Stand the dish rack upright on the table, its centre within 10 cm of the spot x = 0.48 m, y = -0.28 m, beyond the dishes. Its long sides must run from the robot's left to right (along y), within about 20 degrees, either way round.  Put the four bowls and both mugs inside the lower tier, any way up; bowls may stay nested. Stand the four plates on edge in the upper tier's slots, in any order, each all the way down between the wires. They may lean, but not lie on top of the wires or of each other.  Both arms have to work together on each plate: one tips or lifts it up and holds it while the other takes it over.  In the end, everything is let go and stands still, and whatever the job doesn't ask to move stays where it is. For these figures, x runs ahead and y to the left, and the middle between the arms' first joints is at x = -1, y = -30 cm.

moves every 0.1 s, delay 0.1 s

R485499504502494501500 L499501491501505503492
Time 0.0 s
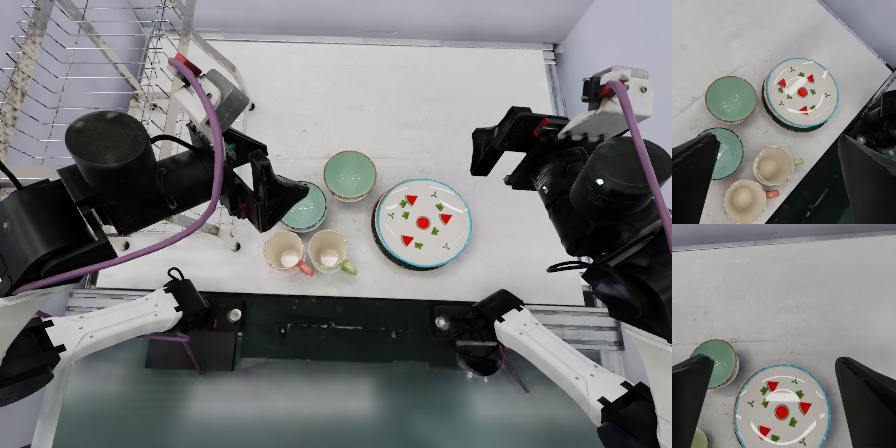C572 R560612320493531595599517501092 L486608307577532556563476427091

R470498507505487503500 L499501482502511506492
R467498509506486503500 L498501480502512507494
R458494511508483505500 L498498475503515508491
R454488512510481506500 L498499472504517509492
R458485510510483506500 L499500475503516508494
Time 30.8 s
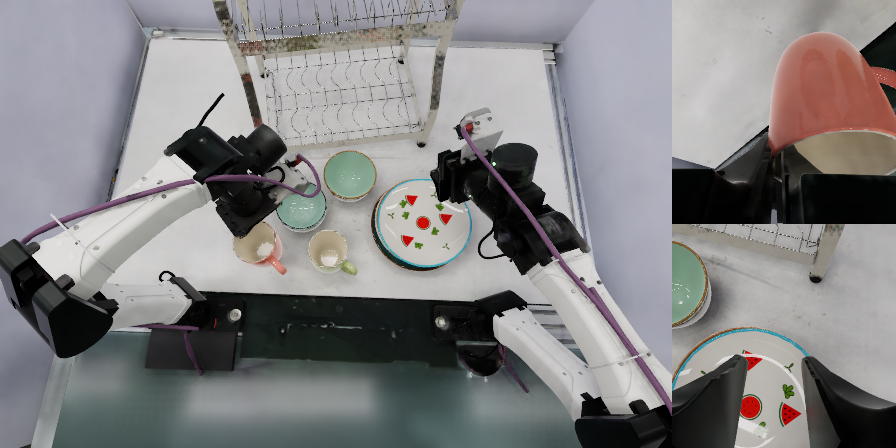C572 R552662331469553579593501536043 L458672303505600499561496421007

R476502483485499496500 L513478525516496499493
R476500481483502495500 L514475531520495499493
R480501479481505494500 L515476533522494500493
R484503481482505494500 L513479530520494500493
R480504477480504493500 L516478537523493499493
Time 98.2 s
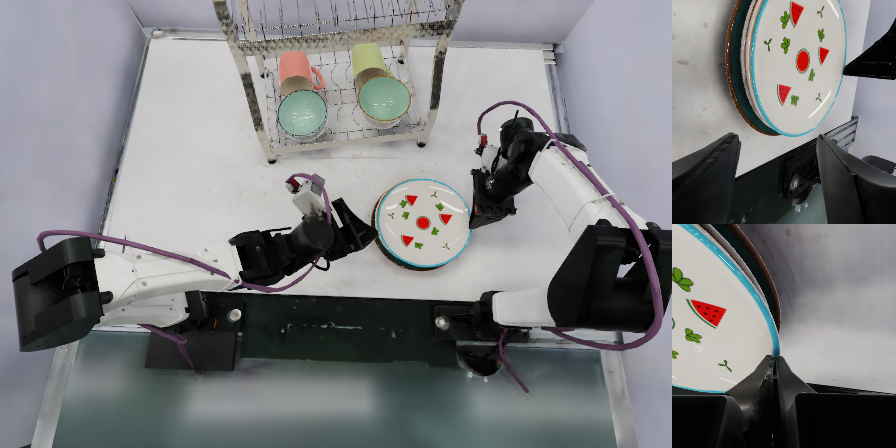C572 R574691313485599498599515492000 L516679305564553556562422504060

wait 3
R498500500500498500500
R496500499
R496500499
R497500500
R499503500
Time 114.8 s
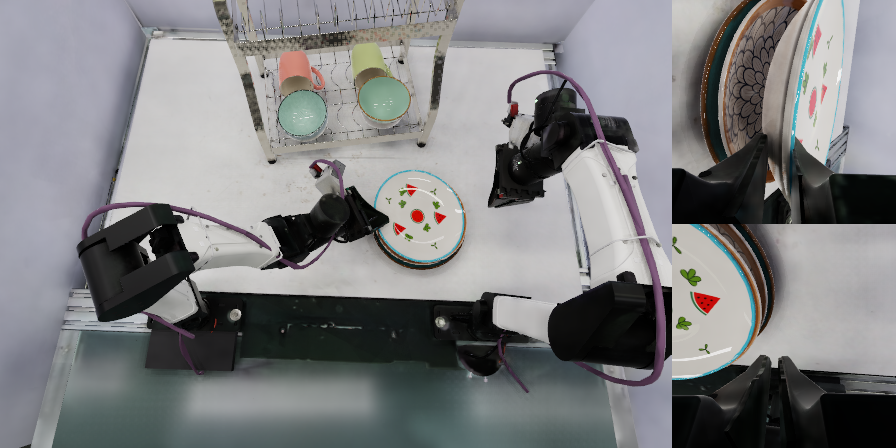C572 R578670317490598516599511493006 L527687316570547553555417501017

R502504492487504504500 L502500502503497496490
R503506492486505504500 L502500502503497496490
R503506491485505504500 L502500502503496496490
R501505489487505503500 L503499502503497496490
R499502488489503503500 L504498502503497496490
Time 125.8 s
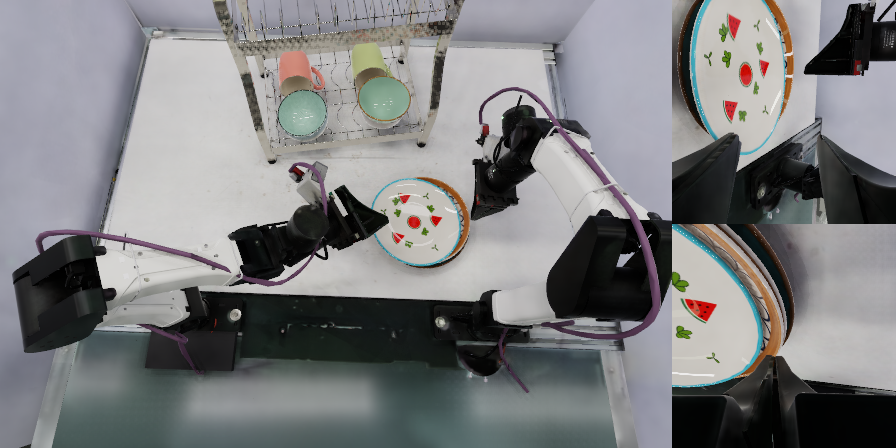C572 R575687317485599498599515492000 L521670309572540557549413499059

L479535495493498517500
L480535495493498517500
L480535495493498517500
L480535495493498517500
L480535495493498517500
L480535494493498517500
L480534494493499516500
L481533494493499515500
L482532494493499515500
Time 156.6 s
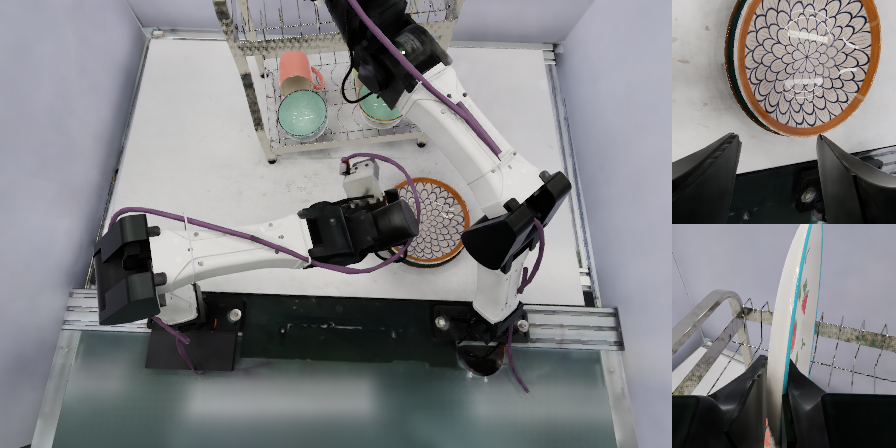C572 R488593386456490589589502545009 L527675306535576554589455506059

R520452496513506505492 L496500502
R520452495513506505492 L497500502
R520452496513506505492 L497500502
R520451495513506505492 L497500501
R520451495513506505492 L498500501
R520452496513506505492 L498500501
R520452496513506505492 L498500501
R520451495513506505492 L498500501
R520452495513506505492 L498500501
R520451496513506505492 L498499501
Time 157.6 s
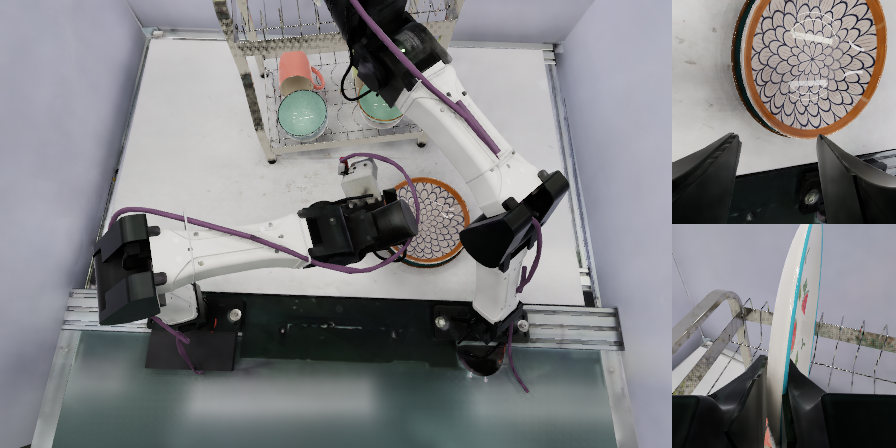C572 R488593386456490589589502545009 L526675306534576555589456506059

R520451495513506505492 L499499501
R520452495513506505492
R520452496513506505492
R520452496513506505492
R520451495513506505492
R520451496513506505492
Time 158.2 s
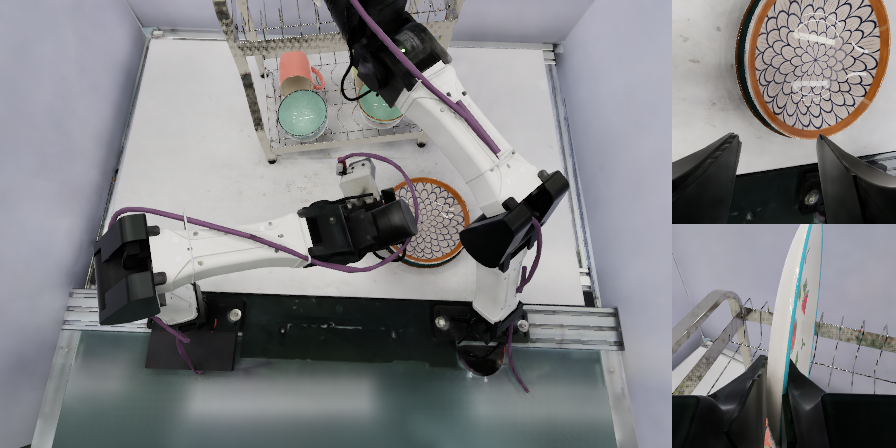C572 R488593386456490589589502545009 L526675306533577555589456508059

R520452496513506505492
R520451495513506505492
R520452495513506505492
R520452496513506505492
R520452496513506505492
R520452496513506505492
R520452495513506505492
R521446495515506506492
R521443494516506508492
R521438493518506509492
R521433492519506511492
R521434492519506511492
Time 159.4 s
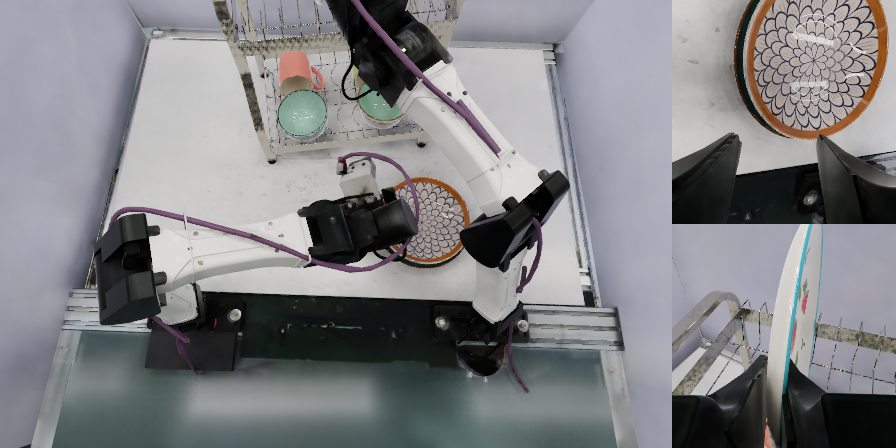C572 R488592386456489589590502544009 L526675306533577555589456508059

R520437492518505510492
R520440492517505509492
R520443492516505508492
R520445492515506508492
R519445491515506508492
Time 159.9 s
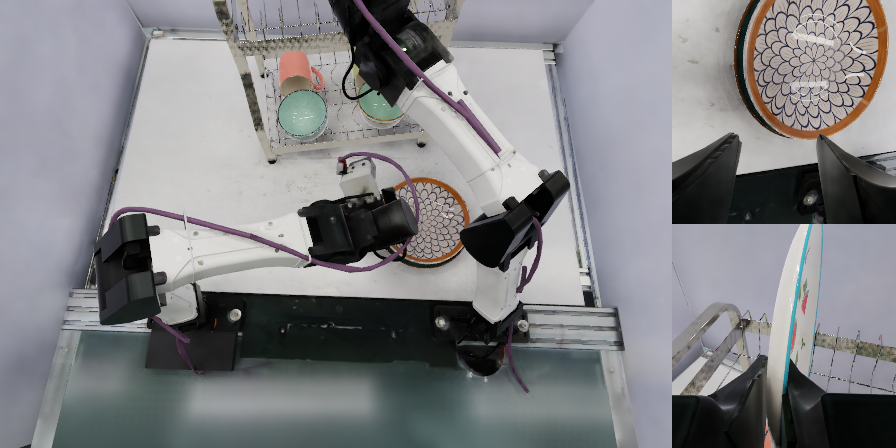C572 R489590387457486589590503544009 L526675306533577555589456508059

R519445491515505508492
R518445491515505508492
R518445491515505508492
R519445491515505508492
R519445491515505508492
R519445491515505508492
R519445491515505508492
R519445491515505508492
R518447491515505507492
R515455492513504507492
R511469494509503505492
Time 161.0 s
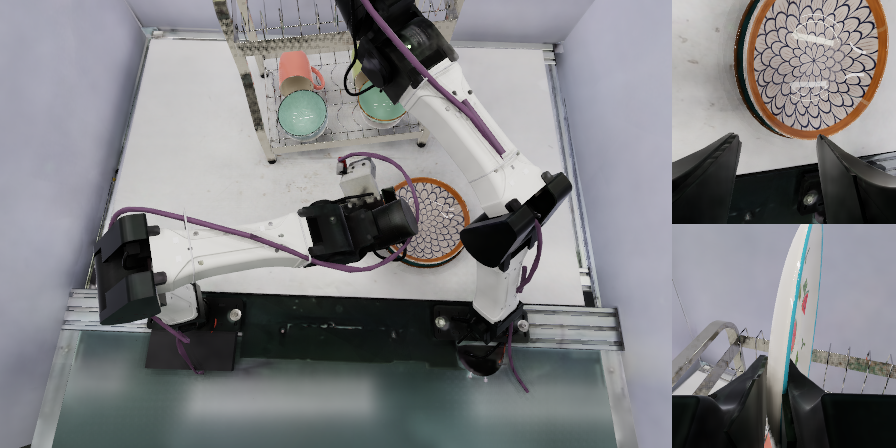C572 R490583386459478589591502542009 L526675306533577555589456508059

R508481495505502503492
R506486495503501502492
R505487495503500502492
R504487495503500502492
R504488495503500502492
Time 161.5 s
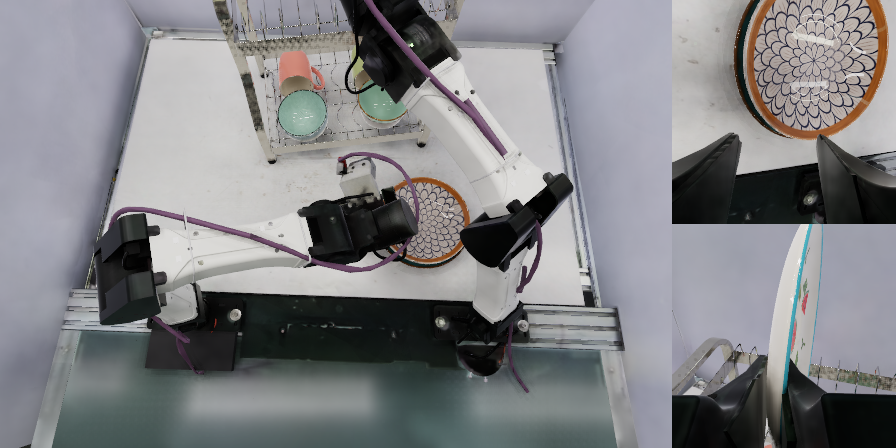C572 R492579386462474589592503540009 L526675306533577555589456508059

R504488495503500502492
R504488495503500502492
R504488495503500502492
R501495493500500499492
R498502492496500496492
R495510491493500493492
R492518491490500490492
R490526493489500489492
R485536495487499488492
R483544498487499488492
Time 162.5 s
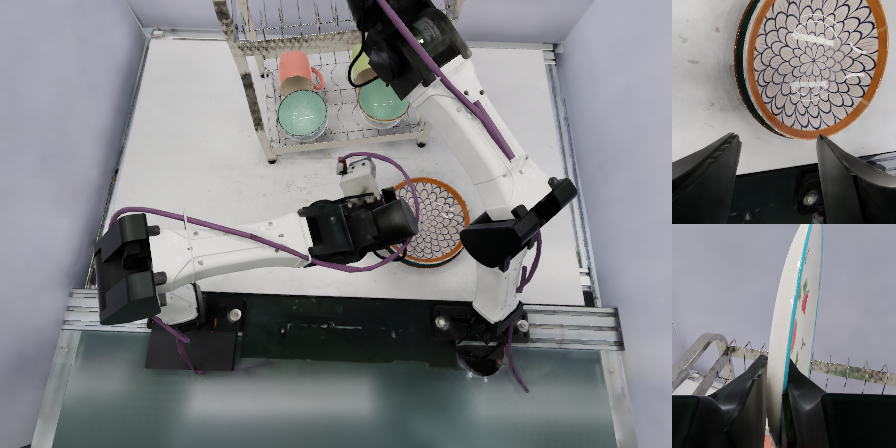C572 R494578384463479591593501538009 L526675307533577555589456508059

R483549501486499488492
R485550503487500489492
R486550505487500489492
R487548505487500490492
R488547505488500490492
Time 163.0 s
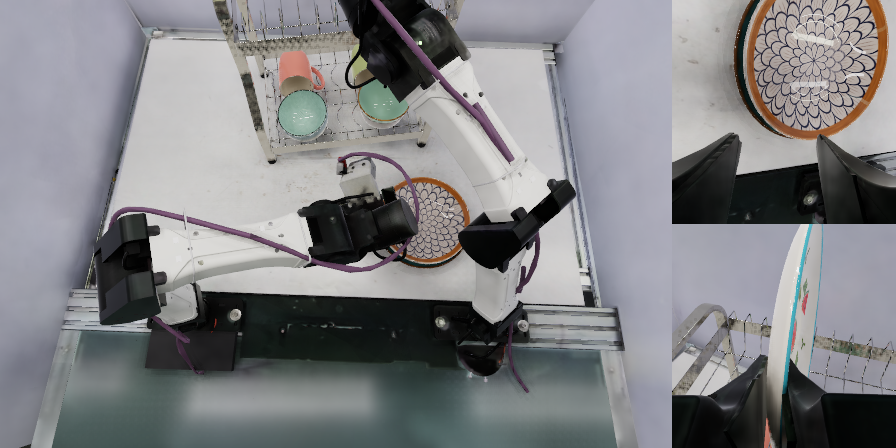C572 R493585383462490592592497538009 L526675307533577555589456508059

R488544504489499491492
R489536502491499493492
R490532502492499494492
R491532502492500495492
R491534502491500494492
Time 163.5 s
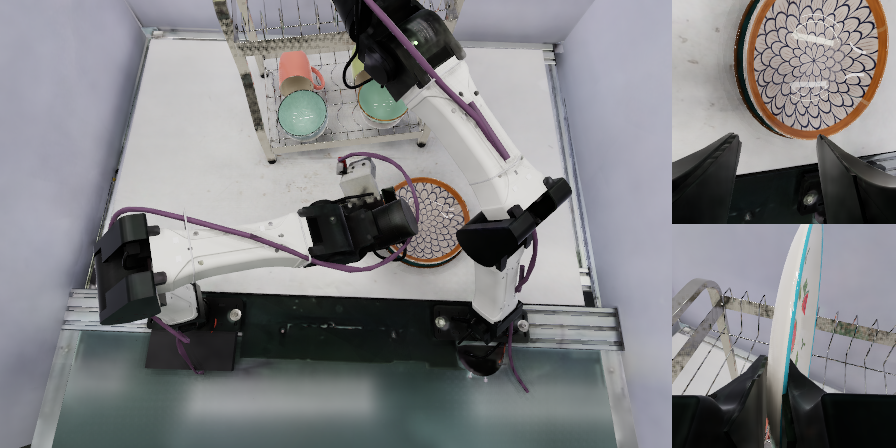C572 R492590384462497592592495538009 L526675307533577555589456508059

R491537503490500494492
R491538503490500493492
R491538503490500493492
R491538502490500493492
R491537502490500493492
R492536502490500493492
R492536502491500493492
R492535502491500493492
R492535502491500493492
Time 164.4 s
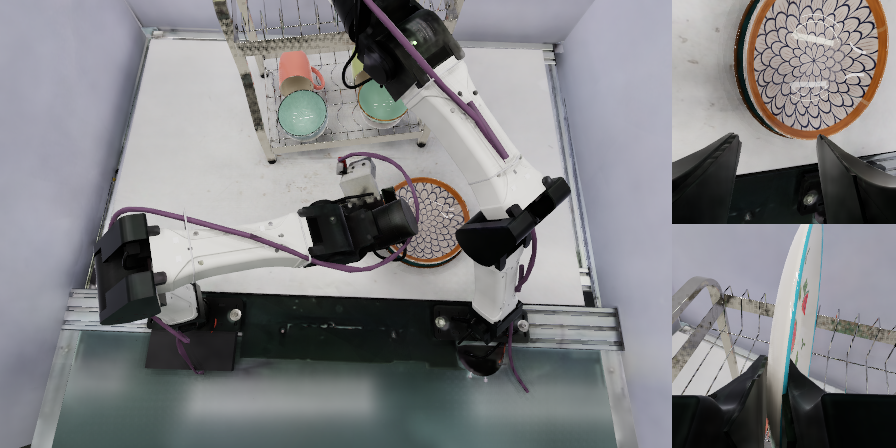C572 R492591384462498592592495538009 L526675307533577555589456508059

R492535502491500494492
R492535502491500494492
R492535502491500493492
R492535502491500493492
R492535502491500493492
R492535502491500494492
R492535502491500494492
R492535502491500493492
R492535502491500493492
R492535502491500493492
R492535502491500493492
R492535502491500494492
R493534502491500494492
R494529501492500494492
R494529501492500494492
R494529501492500494492
R494529501492500494492
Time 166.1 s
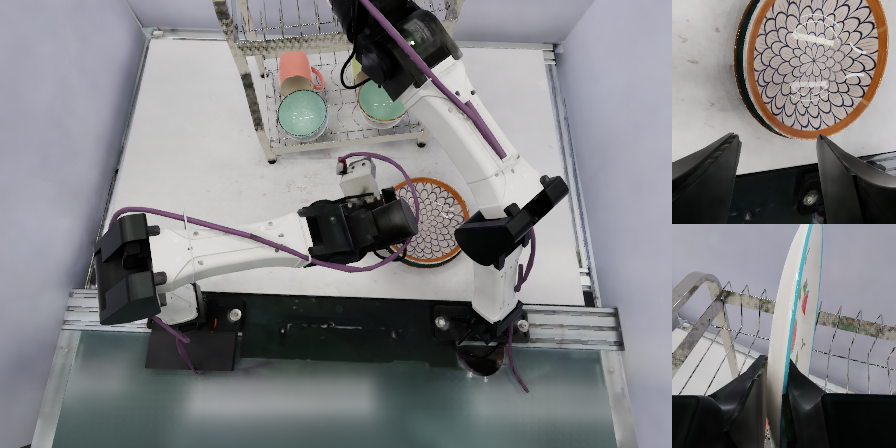C572 R492592384462500593593495538009 L526675307533577555589456508059

R494529501493500494492
R494529501493499495492
R494529501493499495492
R493533501493499494492
R493537501493499494492
R492541500493499494492
R492543498492499495492
R492544497491498495492
